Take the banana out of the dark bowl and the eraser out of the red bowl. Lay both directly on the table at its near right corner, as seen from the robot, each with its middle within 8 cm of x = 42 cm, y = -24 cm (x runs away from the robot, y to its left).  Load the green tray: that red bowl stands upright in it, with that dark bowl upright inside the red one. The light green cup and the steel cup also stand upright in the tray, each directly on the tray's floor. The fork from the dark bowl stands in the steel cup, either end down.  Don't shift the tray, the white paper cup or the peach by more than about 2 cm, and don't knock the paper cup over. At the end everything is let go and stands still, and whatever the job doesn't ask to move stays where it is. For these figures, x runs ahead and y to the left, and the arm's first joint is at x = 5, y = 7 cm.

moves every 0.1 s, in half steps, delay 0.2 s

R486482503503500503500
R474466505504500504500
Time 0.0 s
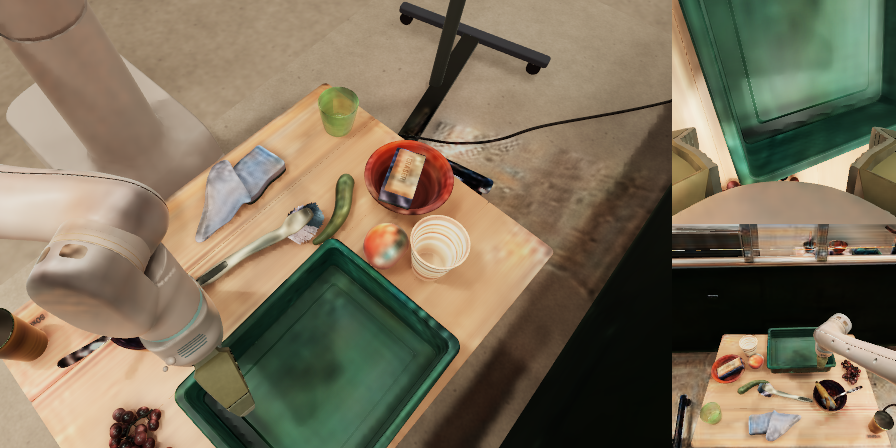C563 R464653271524594476443534575162e367548315

R439462506504500504500
R406470512506500506500
R378478512507502507494
R372480512507502507494
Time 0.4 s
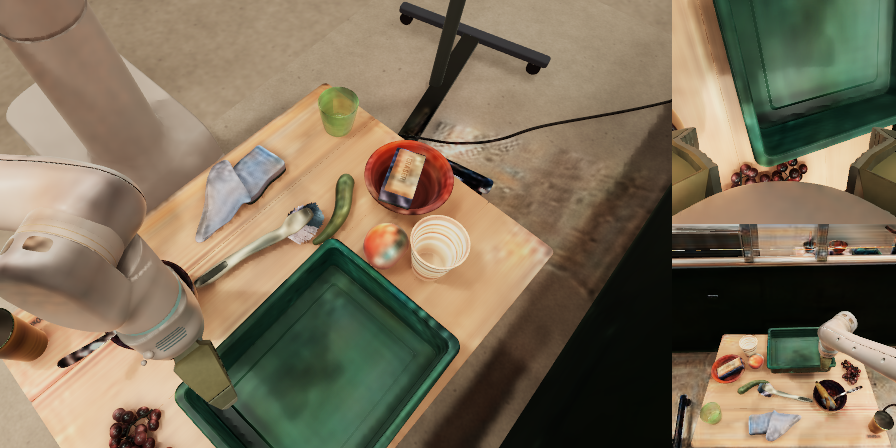C563 R454648274520596480440528575162e360544318

R368484513507502507494
R368484516505502509500
R368484516507502510495
R370482517508502509500
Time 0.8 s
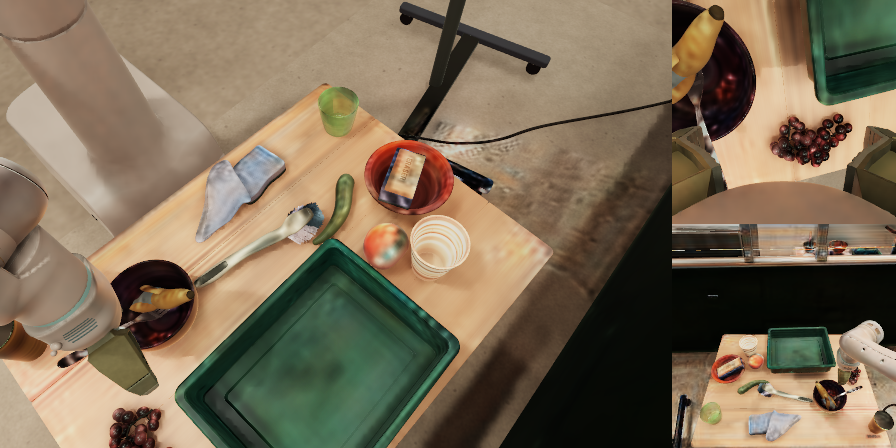C563 R429646277515598486439520577155e344539325

R370484517507504507495
R368484516507504507500
R370484517508502509500
R370486517508502509500
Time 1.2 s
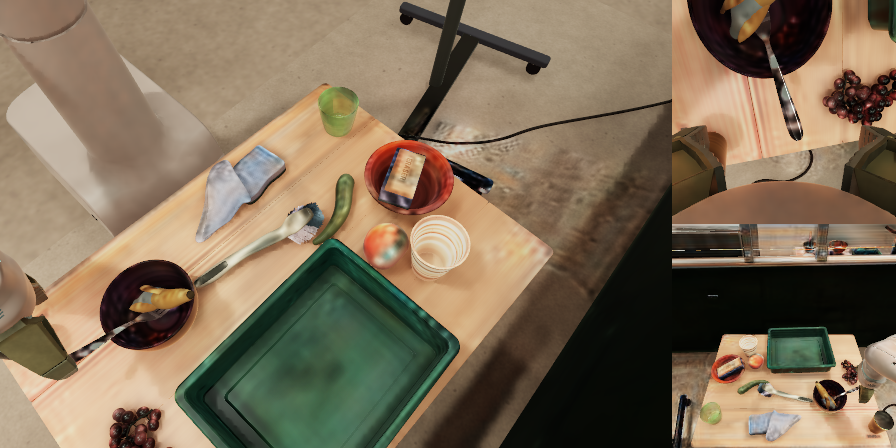C563 R404643282509599492438512578148e329534334

R379506516507502510495
R387526515507504510495
R430544511507502507500
R465556506506502506500
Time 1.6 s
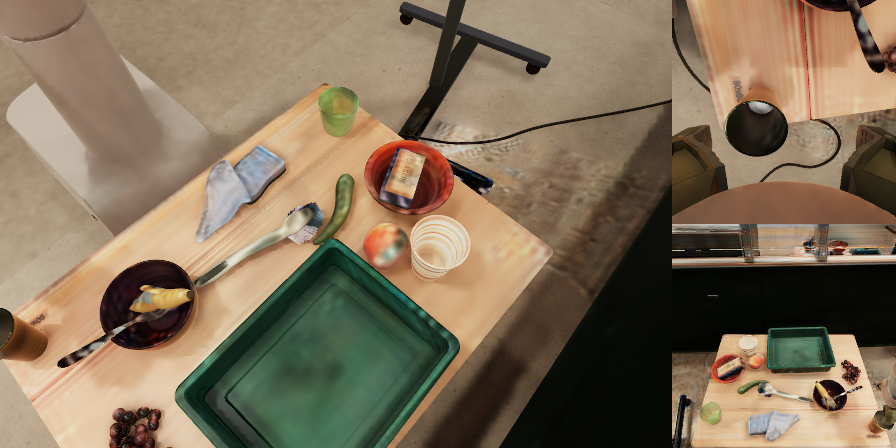C563 R379645285502600497438503578144e319533341

R493540504
R501518504
R501504501
hold
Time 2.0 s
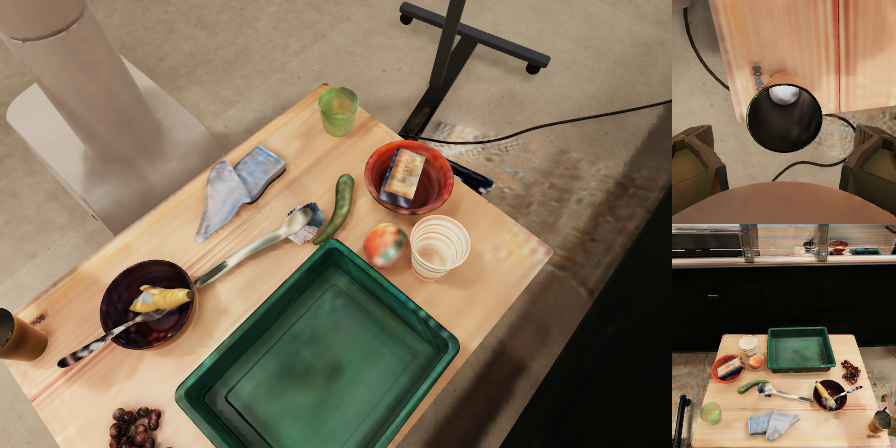C563 R376650286500600499438501579144e317535340

hold
R499524499
R494546497
R496556501
R499554501
R500542503
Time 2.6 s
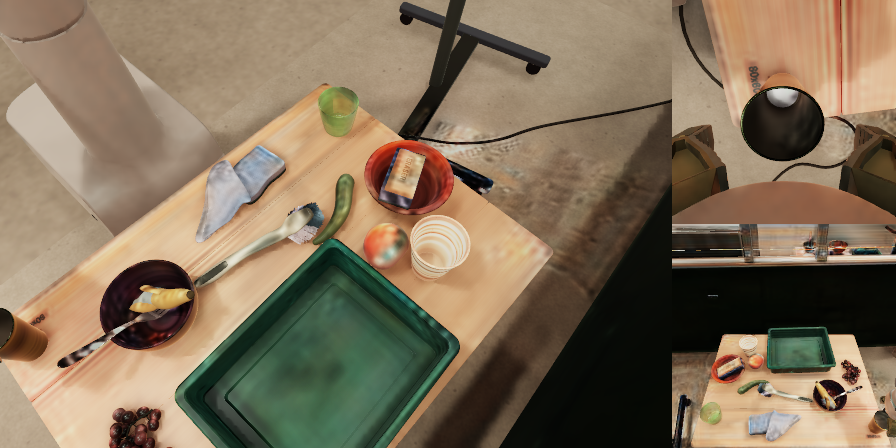C563 R376657285500600499438501579144e317537338

R500534503
R499518501501500499460
R500510503501500499460
R500502500500500500460
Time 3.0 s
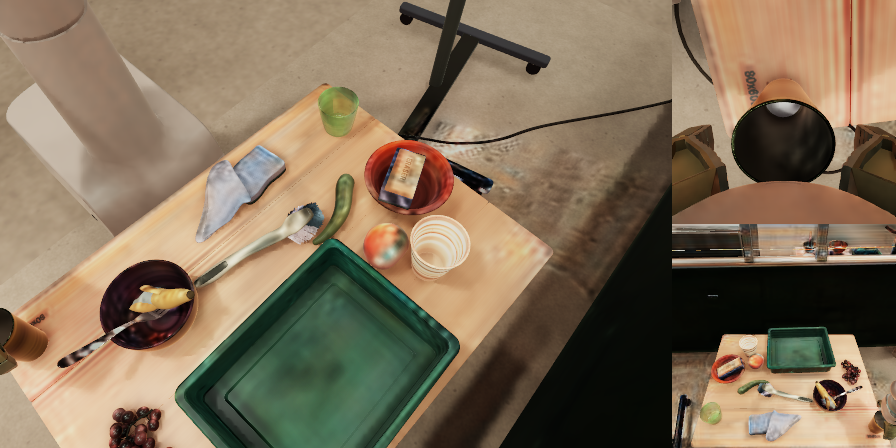C563 R376664285500600499438501579129e317541335

R500502500500500500460
R500500500500500500460
R500500500500500500460
R500500500500500500460
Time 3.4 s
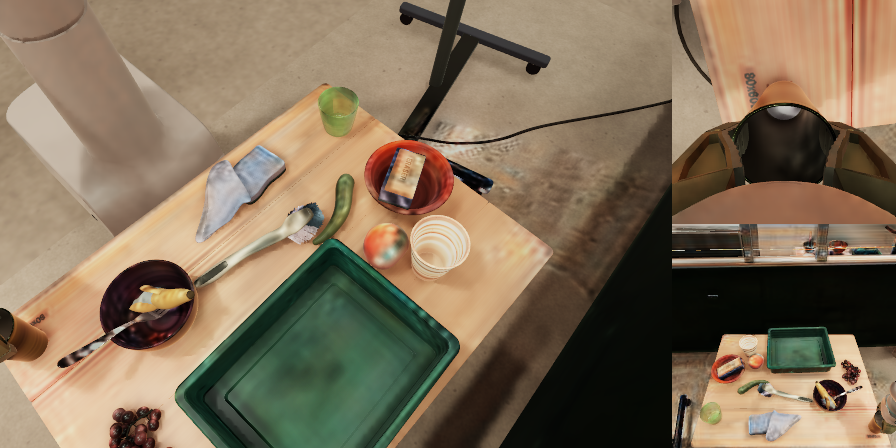C563 R376664285500600499438501579093e317541335

R500480500500500500460
R500460500
R503422497
R506398494
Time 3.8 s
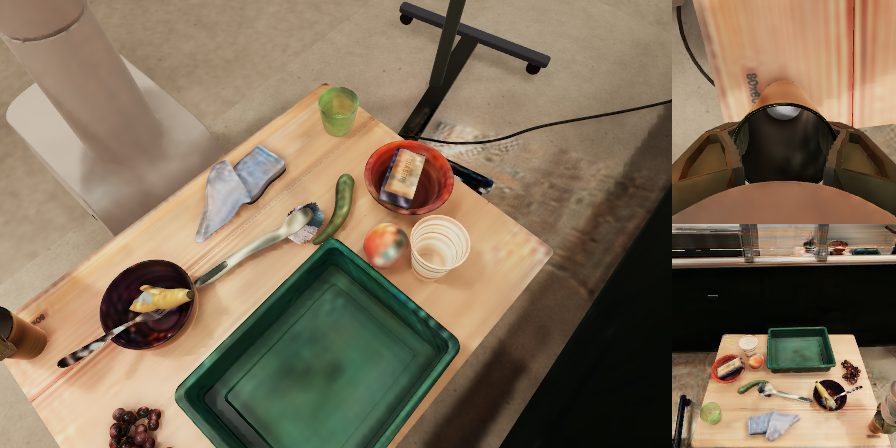C563 R376661286500600500438500578093e317539337

R526376486
R543366484
R580376479
R601392475
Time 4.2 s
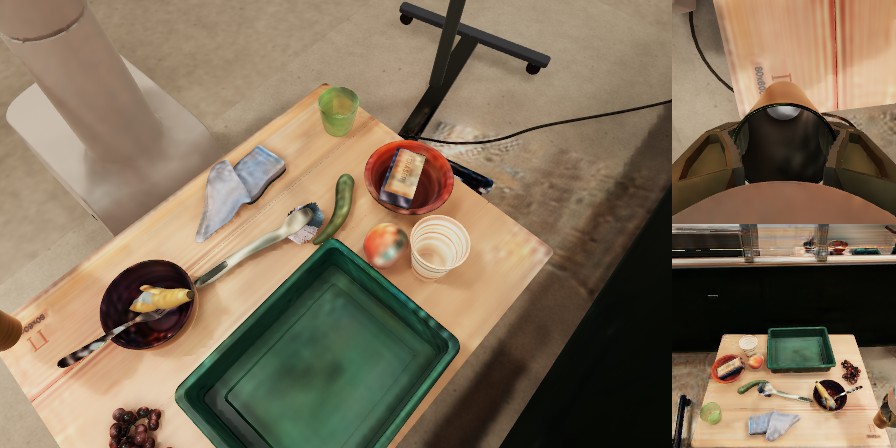C563 R379640285500600501439499579093e320532341

R626420476
R636438475
R642462475
R645478475
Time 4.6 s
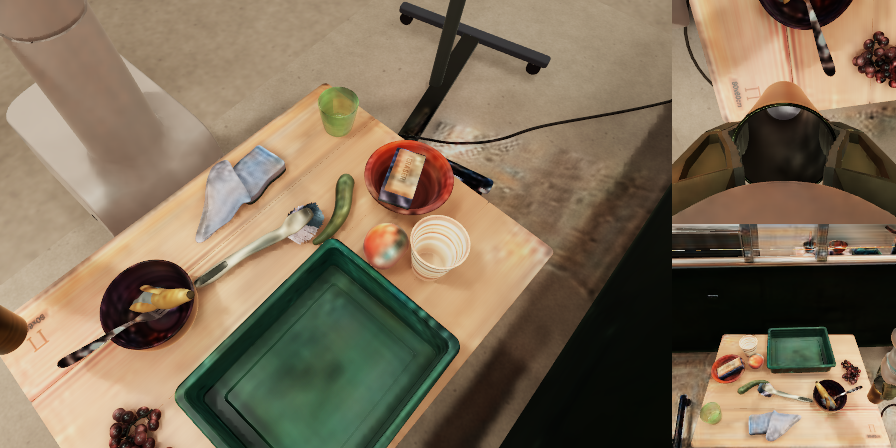C563 R404621279500600499439501579093e335529336

R648494475e621514445
R649500476e630516450
R650510478
R650520480
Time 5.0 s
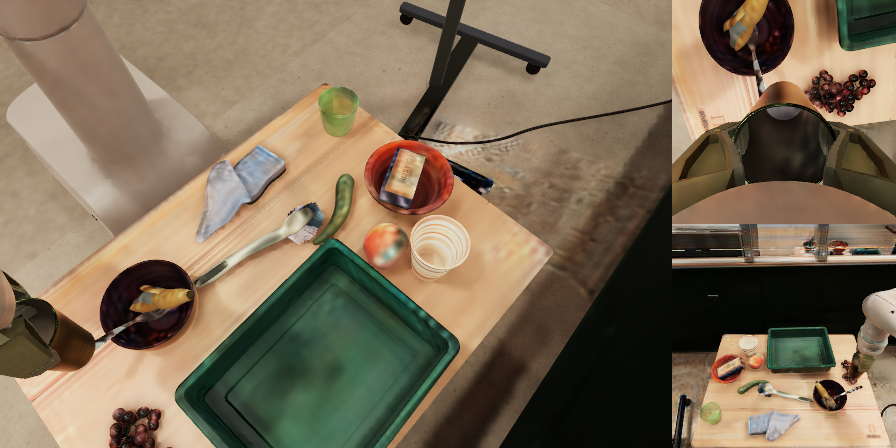C563 R431620273500600499439501579093e356533326

R642544480
R635558482
R611580488e618550476
R592592492e604548484
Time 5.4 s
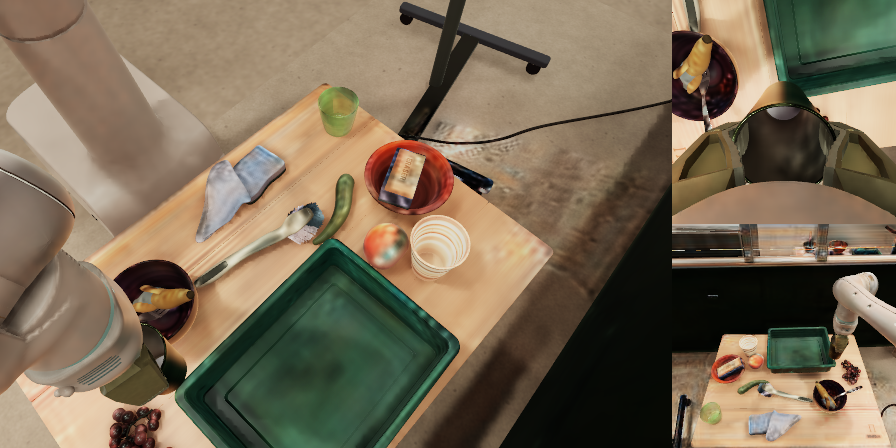C563 R455626268501600499439501579093e376540319

R562594493
R544594497
R521586496
R510576499
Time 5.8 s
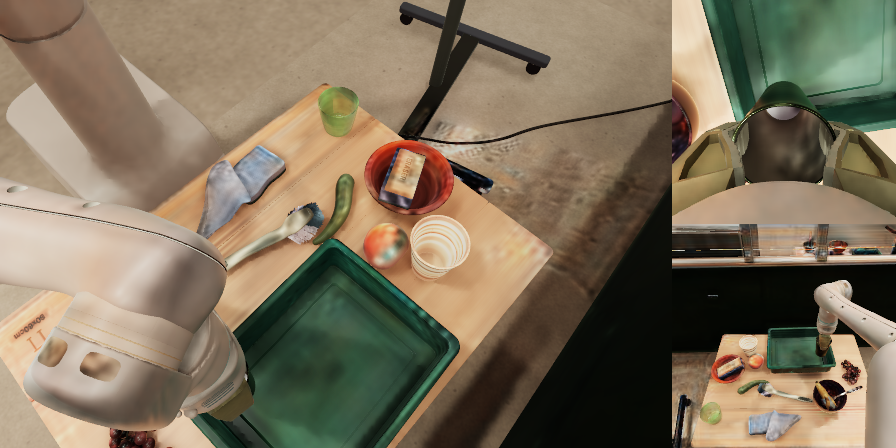C563 R469646266501600499438501578093e392551315

R504562499
R500554500
R499540501
R499528501
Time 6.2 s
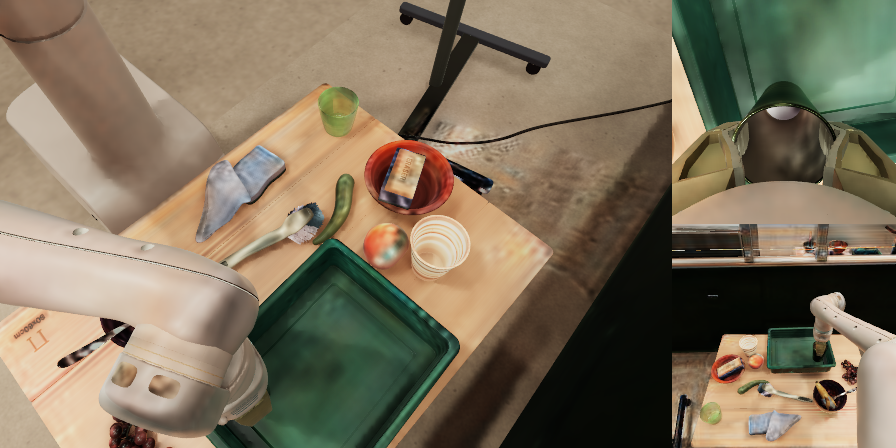C563 R470657266501600499438501579093e395556313

R500514500
R500506500
hold
hold
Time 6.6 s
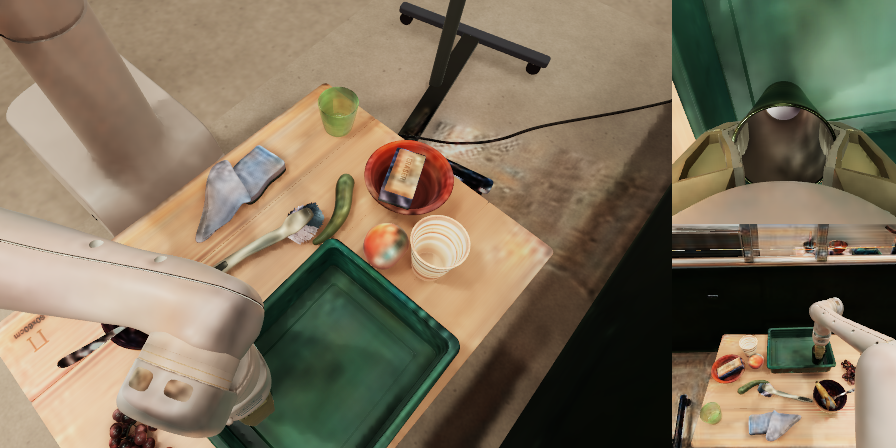C563 R470661266500600499438501578093e396558312

hold
R500498500500500500523
R500498500500500500523
R500498500500500500519
hold
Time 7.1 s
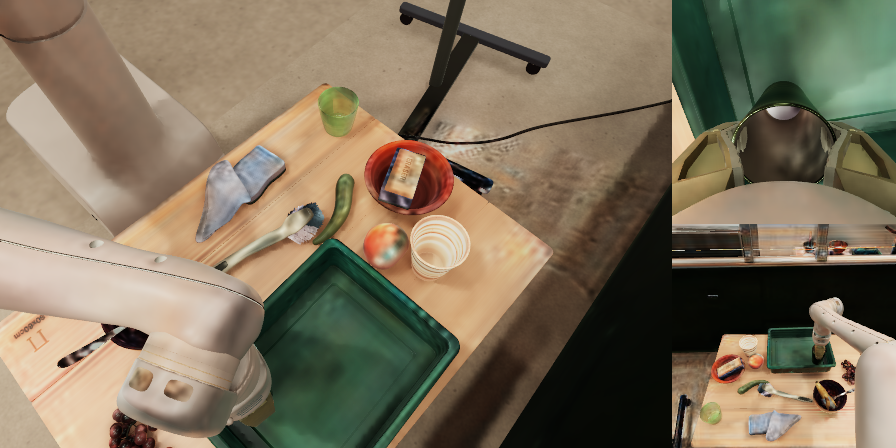C563 R470661266500600499438501579113e396559312

hold
hold
R500472500
R500444503500502500500
R509416530500506497500
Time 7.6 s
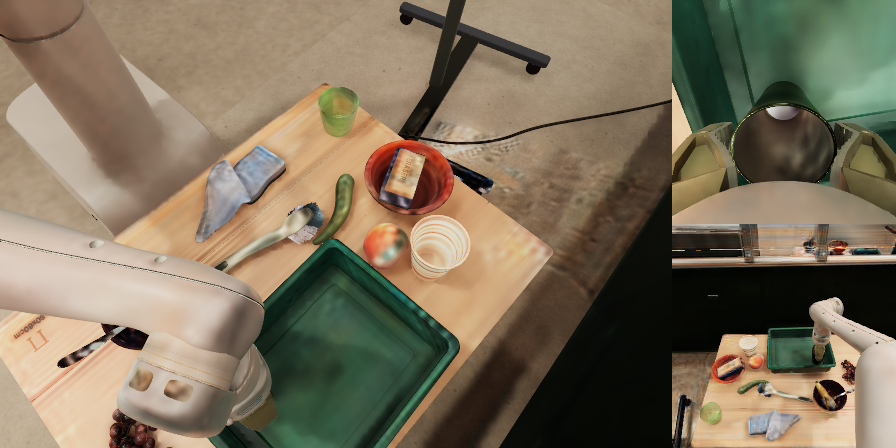C563 R469659266500600500438500579115e395556313

R517404556500508497500
R525432595502506496506
R531466619502506496506
R531494631500504497507
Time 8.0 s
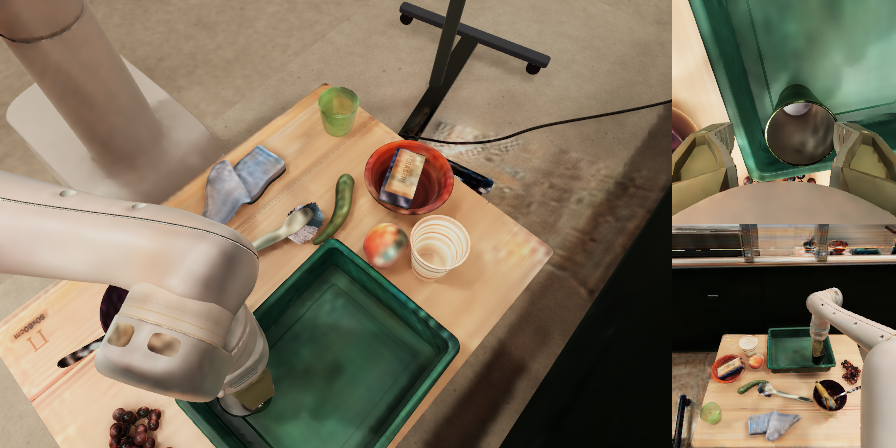C563 R472645277501600500443500582118e393548316

R530504629500504497500
R533510635503502497505
R534512634501502499500
R534512634500502497505
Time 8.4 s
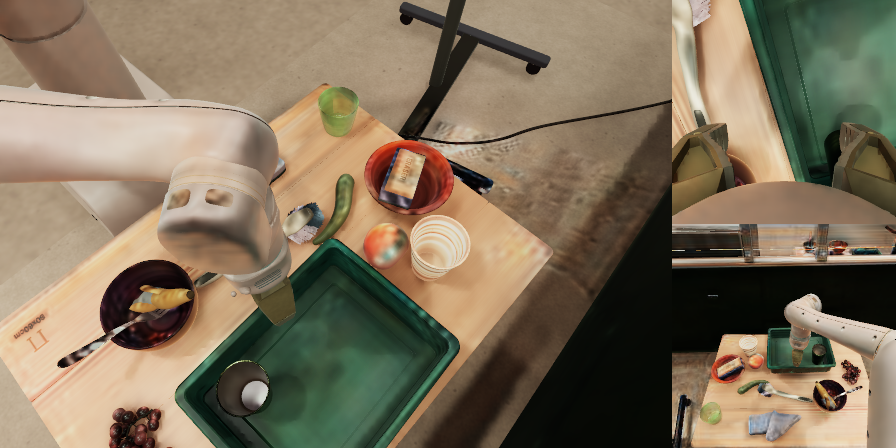C563 R478646307502600501448500585126e394540321

R534512636502502496500
R533512635502504496506
R533514635501504499505
R534514636501502499506
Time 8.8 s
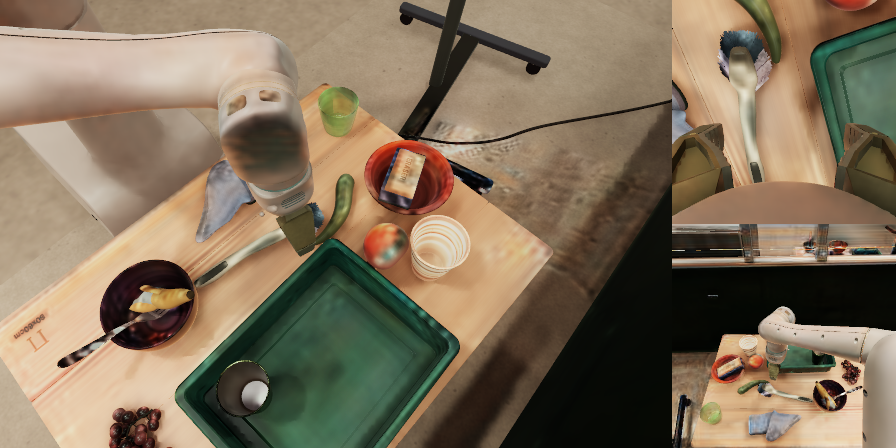C563 R484649330504600502452501588132e399538325

R535514638500500497500
R534514639500500497505
R532516641503502497500
R532516641503502497506
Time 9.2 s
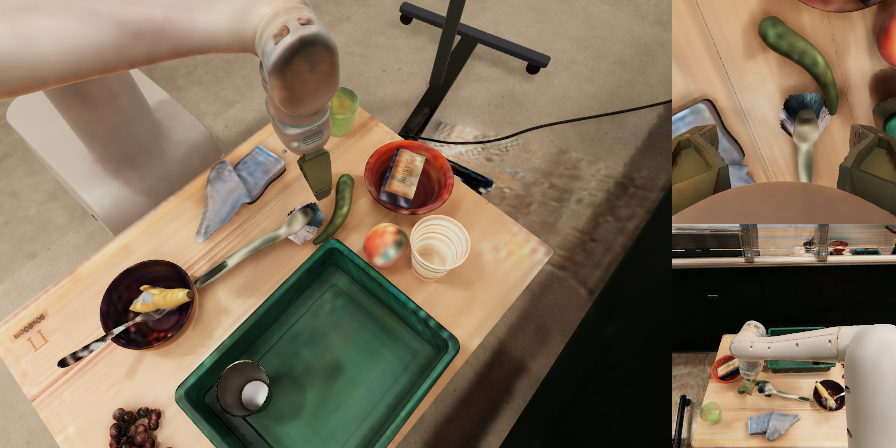C563 R491653359506600502457501590140e411538330

R532518641501502499500
R531518639501500499505
R528520636501500499500
R522518609
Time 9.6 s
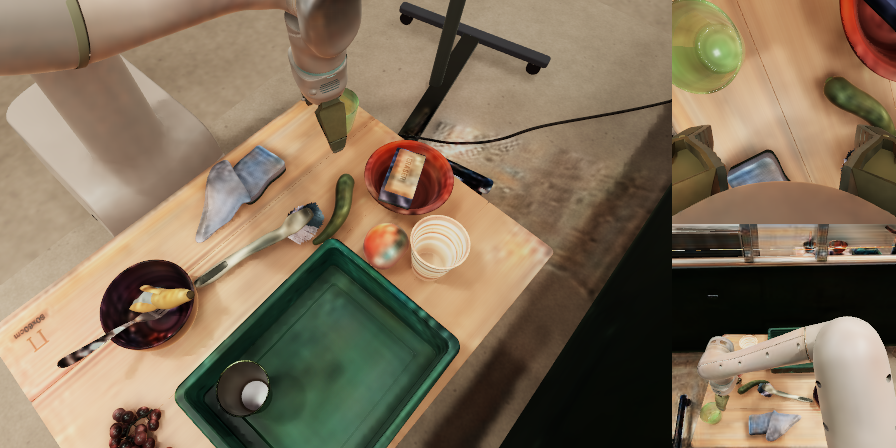C563 R496656382507600502460501592146e423539336

R517516587503498500500
R508510545
R502504520
R501500504
